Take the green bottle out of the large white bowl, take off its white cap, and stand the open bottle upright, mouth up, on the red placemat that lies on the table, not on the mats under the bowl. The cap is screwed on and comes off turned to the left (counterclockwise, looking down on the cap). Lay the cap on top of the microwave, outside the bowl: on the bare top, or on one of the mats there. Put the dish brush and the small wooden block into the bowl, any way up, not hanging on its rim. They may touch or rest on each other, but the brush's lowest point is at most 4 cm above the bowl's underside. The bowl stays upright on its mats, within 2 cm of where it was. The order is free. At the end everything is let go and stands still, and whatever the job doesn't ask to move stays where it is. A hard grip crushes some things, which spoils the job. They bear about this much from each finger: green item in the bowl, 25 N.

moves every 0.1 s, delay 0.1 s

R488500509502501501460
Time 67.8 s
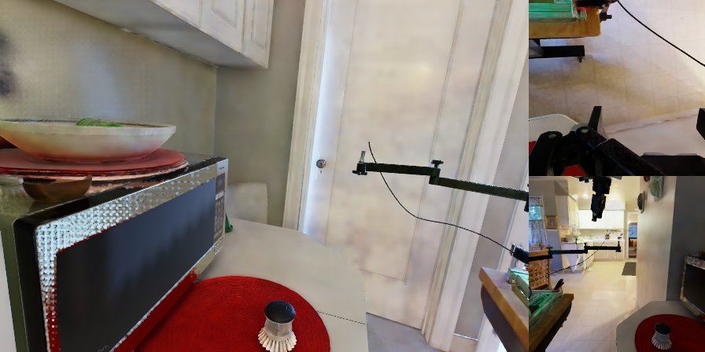C513 R558492290511594468456476413088e670415320

R476500518503502503460
R464500527505502504460
R466499526505502503470
R463499528505502503478
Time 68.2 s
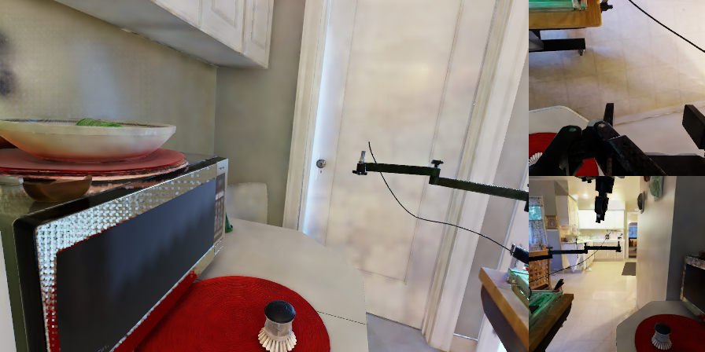C513 R553492293508595470455477414063e667414320

R460498530505501504487
R456498534506501505500
R464498528505501504500
R463498528506501503500
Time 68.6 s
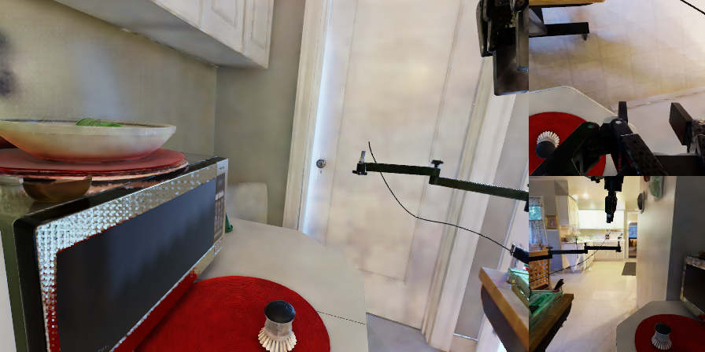C513 R542492302503597474453479414045e660412320

R461498530506501504500
R456498533507501504500
R463498528505501503500
R462498528505501503500
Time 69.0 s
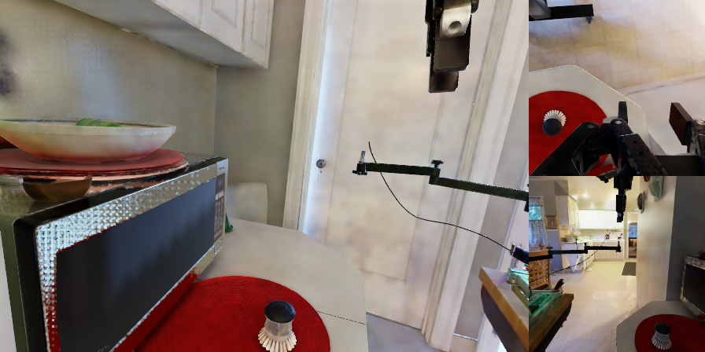C513 R533492309500598479452481414045e653411321

R460498530506501504500
R456498533507501505500
R464498528506501504500
R463498528505501503500
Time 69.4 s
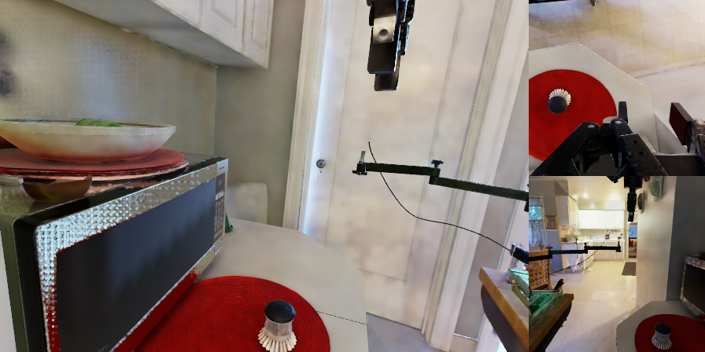C513 R524492315496598483452483414045e647411322

R461498530506502504500
R456498533506502504500
R463498528505502503500
R462499528505503503500
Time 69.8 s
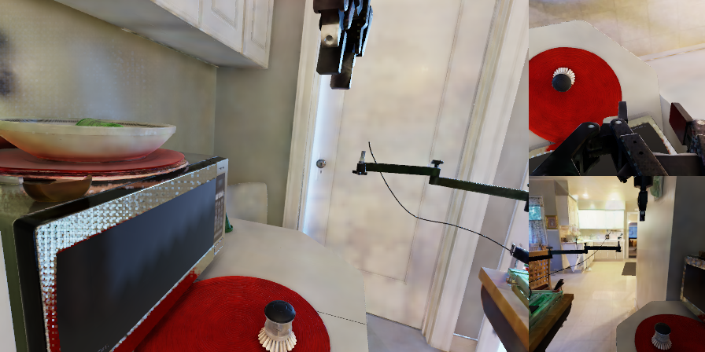C513 R513492324492599488451485414045e639411324

R460498530506503504500
R456498533507504505500
R463498527506503504500
R462499528505503503500
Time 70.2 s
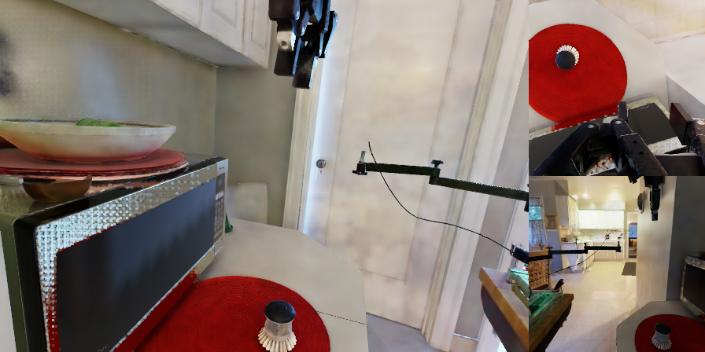C513 R503492331487599493450487414045e631411327

R460498529506504503500
R456498533506504504500
R463498528505504504500
R461499528505504504500
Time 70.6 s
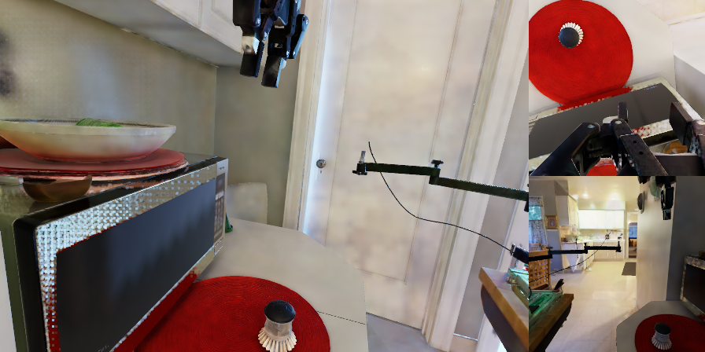C513 R494492338484599497449489415045e624413329

R460499530506504504500
R456498533506504505500
R463499527505503504500
R461500529505503504500
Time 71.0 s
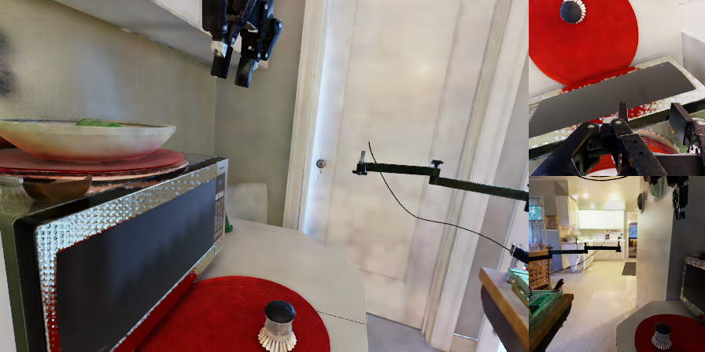C513 R484492346480598502447491416045e617415332

R459500530506504504500
R455500533506504505500
R462500527505504504500
R461501528505504504500
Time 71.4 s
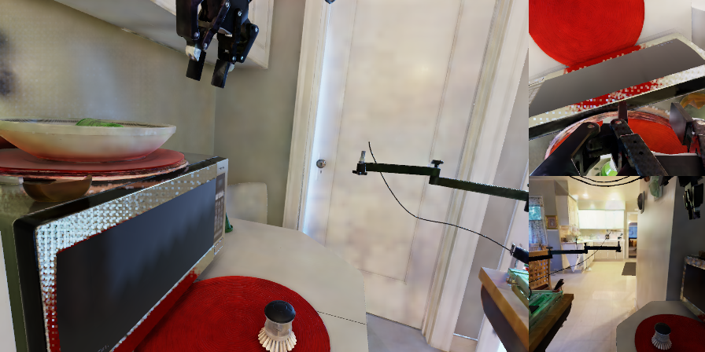C513 R475492353477597507445493416045e610418334

R459501530506504504500
R455501533506504505500
R461501527505503504500
R460503527505503504500
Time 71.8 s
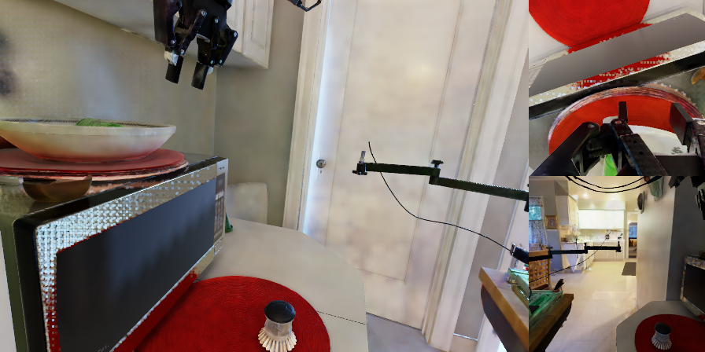C513 R465493361474596512444495418045e602423337

R458503528506503505500
R454503531507504505500
R461503526506504504500
R459505526506504504500
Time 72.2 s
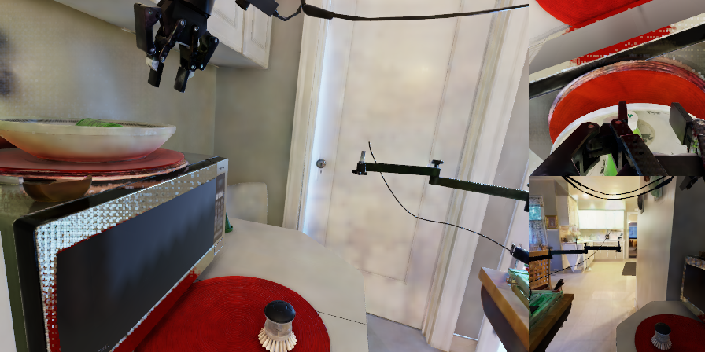C513 R456494368471594517442496419045e595428339

R457505527506503505500
R455505529507503505500
R460504526506503505500
R463505524506503505500
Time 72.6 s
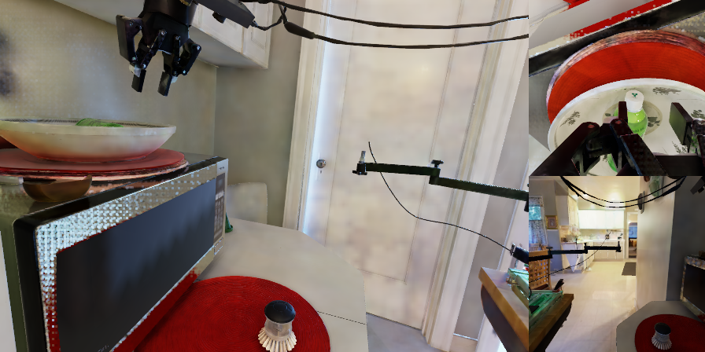C513 R448496374468593521441498419045e588434341

R466504521505503504500
R470503519505503504500
R473502516505503503500
R478502514504503503500
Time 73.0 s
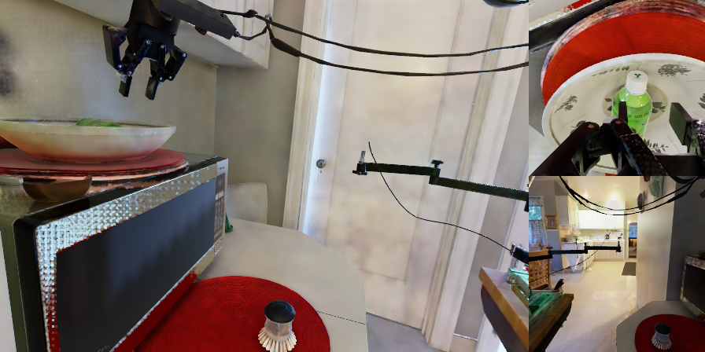C513 R440498380466591524440498420045e581442343

R481501512504503502500
R485501511504502502500
R487500511504502501500
R488500510504502501500
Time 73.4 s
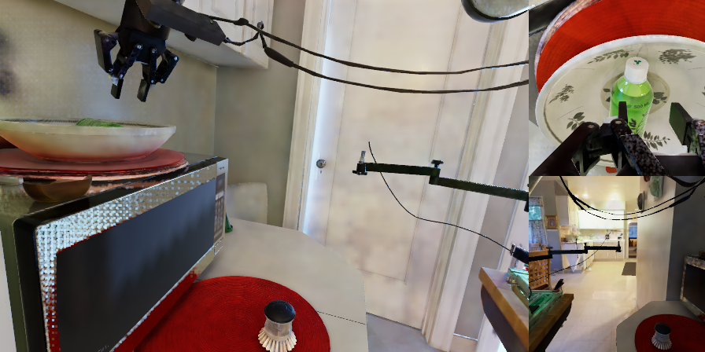C513 R435499382463589526439498421045e578447343

R489500510503502501500
R492501508503502500500
R495501507503502499500
R497500505503502499500
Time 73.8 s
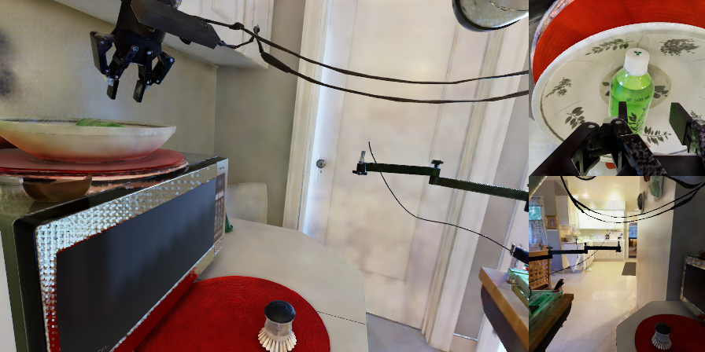C513 R433499384462589527439498421045e576450344

R498499504503502499500
R499499504502502499500
R500499504502502499500
R499499503
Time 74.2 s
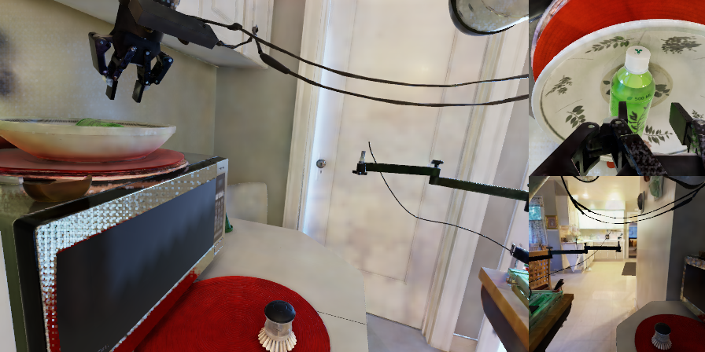C513 R432499385463589528438499422045e575452343

R499500502
hold
hold
hold
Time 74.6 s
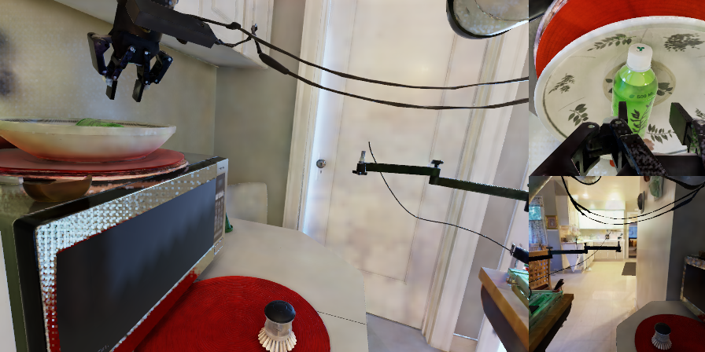C513 R432499385463588529437500422045e574453343

hold
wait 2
R502515498503501497500
R503529496507502495500
R503539494509503494500
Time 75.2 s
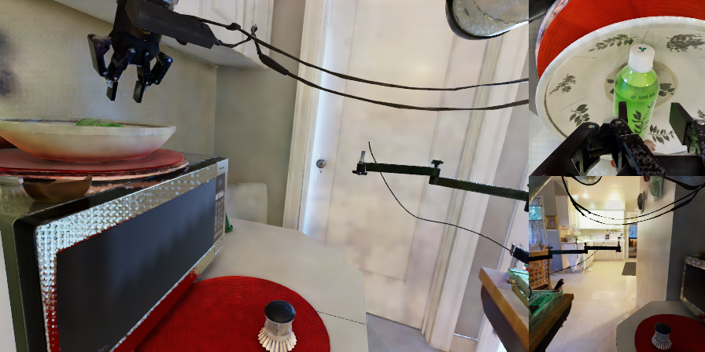C513 R432500385465588531437502423045e573454343

R502535493507502495500
R502531496505502496500
R503524500503501497500
R504520503503501498500
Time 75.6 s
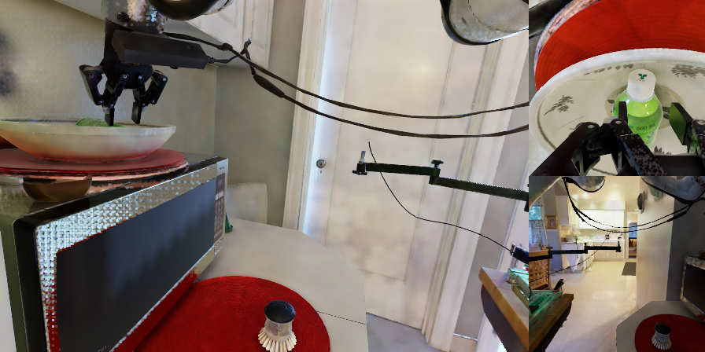C513 R432511383471588539435511425045e571457340

R504518503
R503515501
R502513500
R501511500
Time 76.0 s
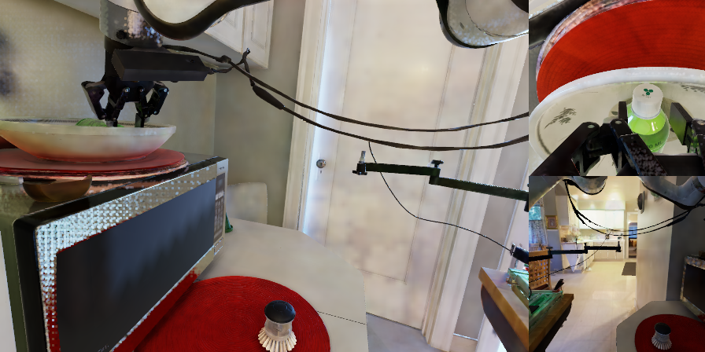C513 R433515384473587540434514426045e570458339

R500511500
R500512500
R500512500
R500510500
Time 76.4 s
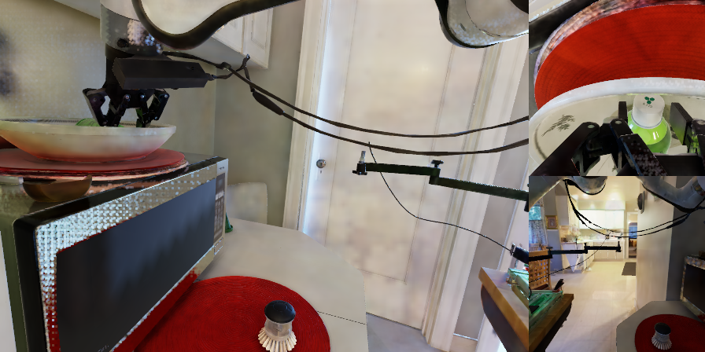C513 R434518384474587541434514426045e570458340

R500507500
R500504499
R500503499
R500502499
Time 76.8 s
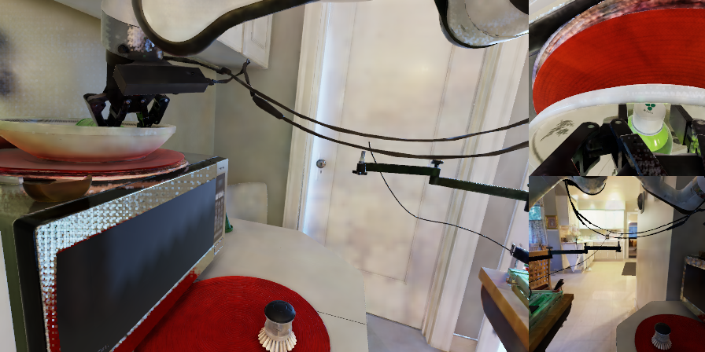C513 R433520384473587541434514426045e570458340

hold
R502500500
R503498499
R503497499
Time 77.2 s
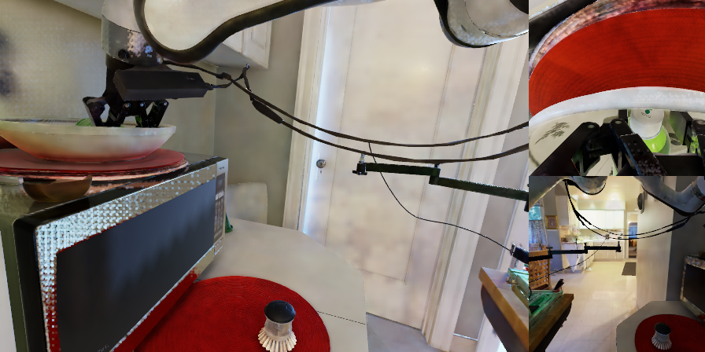C513 R433521384472587540435514425045e571458340

R503497499
R502498500
hold
hold
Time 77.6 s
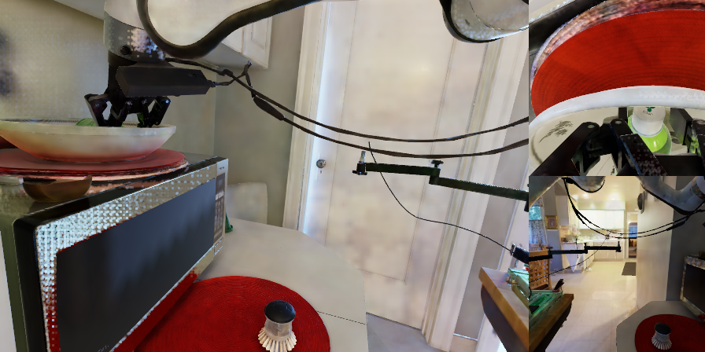C513 R434520384472587540435514425045e571456340

R499502500
R498501500
R498501500
R498500500
R498500500
R498500500
R498500500
R498500500
R498500500
R498500500
R498500500
R498500500
R498501500
R498501500
R499502500
hold
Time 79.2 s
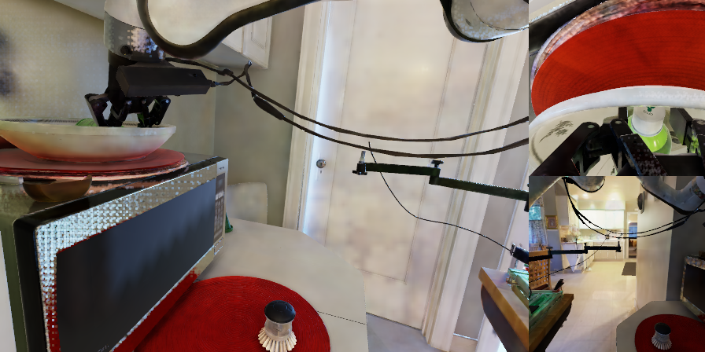C513 R434520384472587540435514425045e571456340

hold
hold
hold
hold
R500499500500500500460
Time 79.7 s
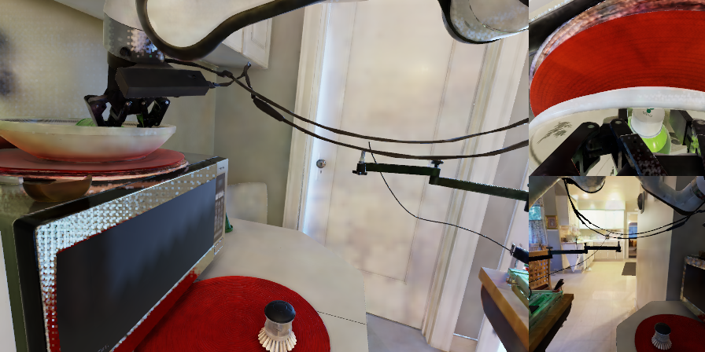C513 R434520384472587540435513425045e571457340

R500500500500500499460
R500500500500500499460
R501500500500500499468
R502500500500500499472
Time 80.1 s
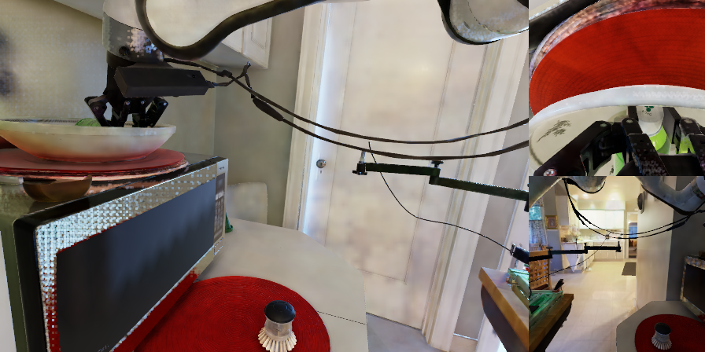C513 R433520384471587540435513425029e571457340

R502500500500500499472
R502500500500500499472
R502500500
hold
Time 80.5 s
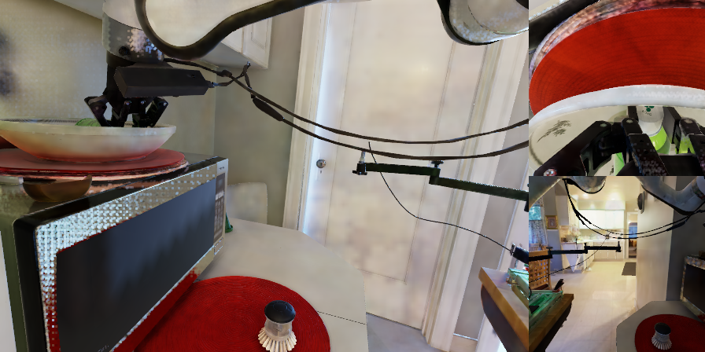C513 R433520384472587540435513426029e571457340

hold
hold
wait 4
R503477499
R505454499
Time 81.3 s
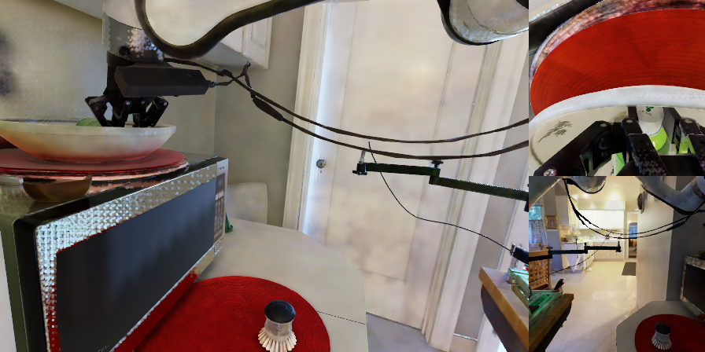C513 R434520384472587541434514426028e571456339

R513435499
R522424499
R534436500498505499490
R543453501496510498490
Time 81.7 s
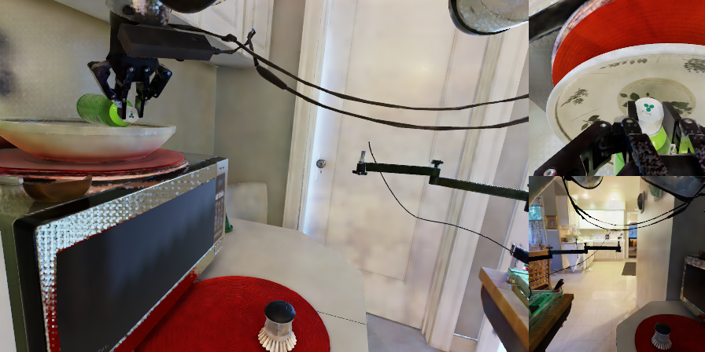C513 R437500386472586542433515427029e574451339

R543472500495511498490
R547488501493515498490
R552497503491519497490
R547501503491517497490
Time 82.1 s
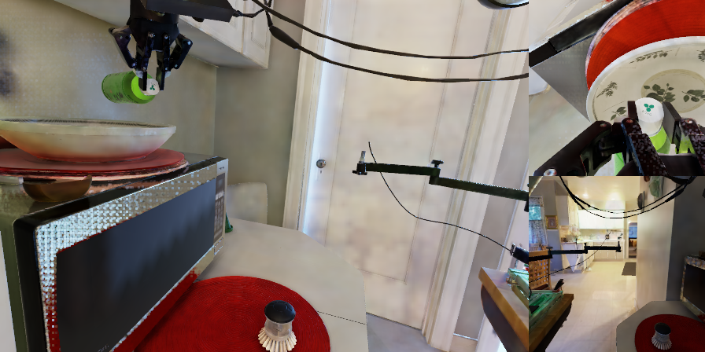C513 R446493387479588543427515433029e579444338

R549501503489518497490
R552501503488519497490
R545501502489517498490
R547500503487518498490
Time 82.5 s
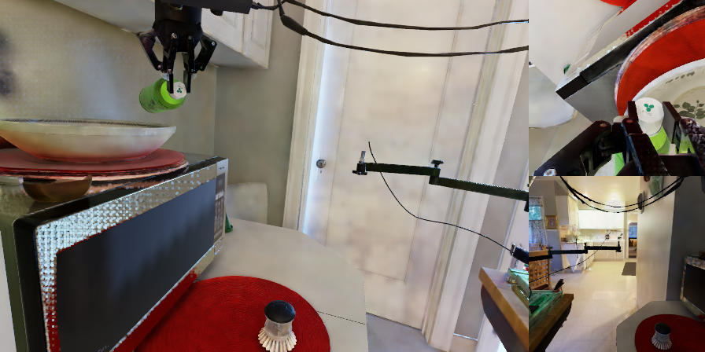C513 R460493389492592538417514447029e583438339

R550500502486519498490
R542500501488516499490
R544500501486517499490
R547501500484518499490
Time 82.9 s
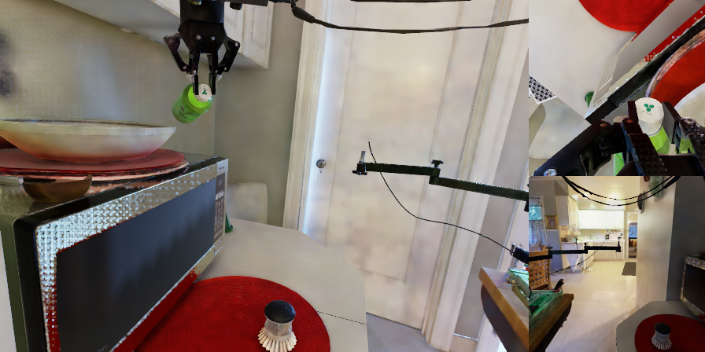C513 R471493392500596529410512458028e588434341

R539501499487515499490
R542503501486516500490
R545505500484518500490
R537505498486515500490
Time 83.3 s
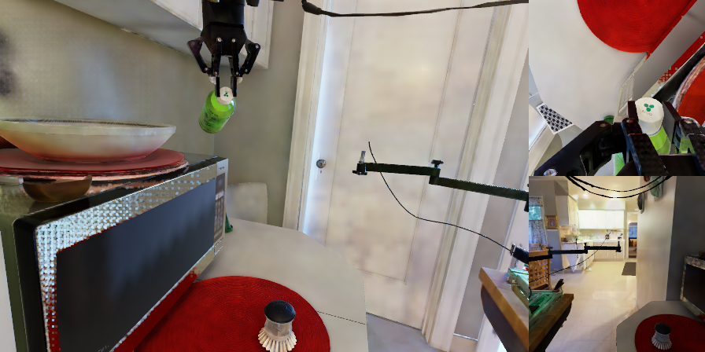C513 R482494393506599516405510470028e592431343

R540507499484516500490
R542511499483518501490
R544518499480520501490
R545523501478521502490
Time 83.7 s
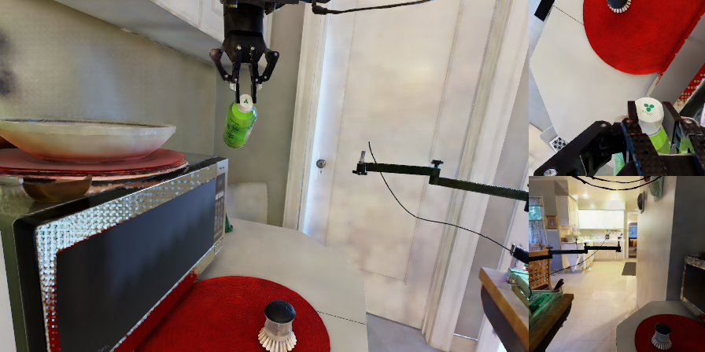C513 R491497395508600502402509480028e595429346

R540530500477521502490
R535534498477521503490
R525538496477520504490
R517540496477520505490
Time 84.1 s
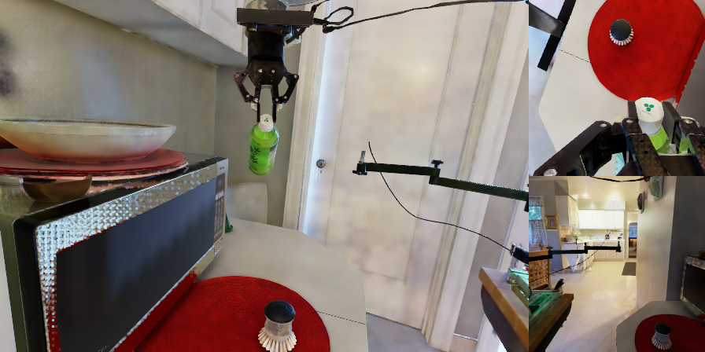C513 R503508396507597476400507498028e600428351

R507542497478519506490
R499544499478519507490
R494545501478518508490
R492546502477517508490
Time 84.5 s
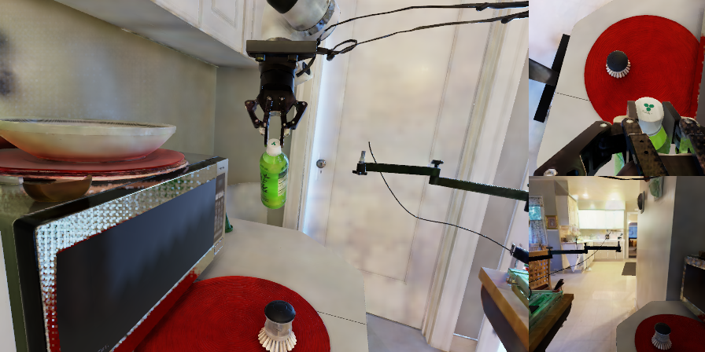C513 R505520395498589454401505513028e600430356

R491545503477516509490
R490545504477515509490
R490544504477513510490
R490544504476511510490
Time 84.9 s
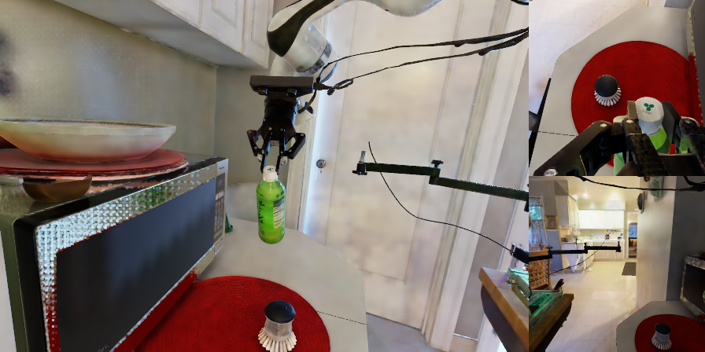C513 R504532394487577437403503523028e597436363

R491542503475508510490
R491538504475506509490
R490527506481505507490
R490523508486505506490
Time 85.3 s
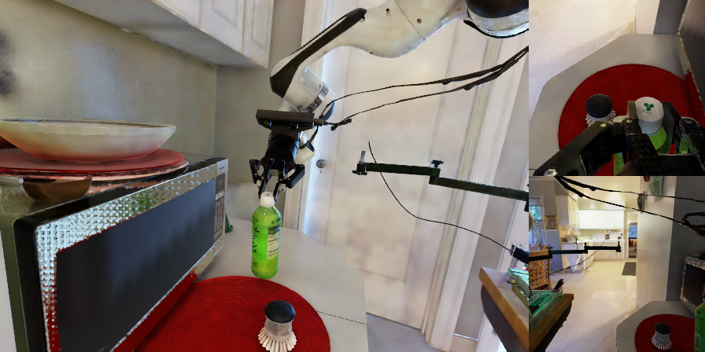C513 R504548393478556420404501528028e594448374

R490518508491504504490
R490514506493504503490
R491511506494504503490
R492507506495504502490
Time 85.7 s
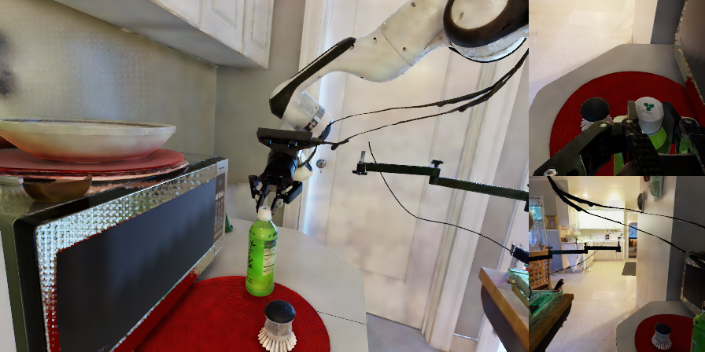C513 R503554393476550417404501528028e592456379

R494506507497504502490
R495506507498504501490
R495506506498504501490
R495507506498504501490
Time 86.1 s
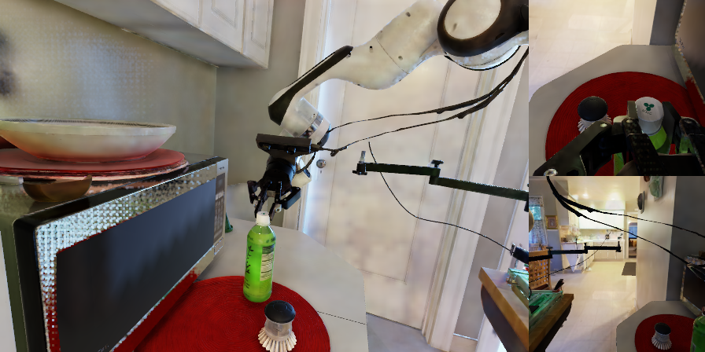C513 R503556393475548416404501528028e592459380

R495508506498504501490
R496506507499504501490
R496504507499504501490
R496504506499504501490
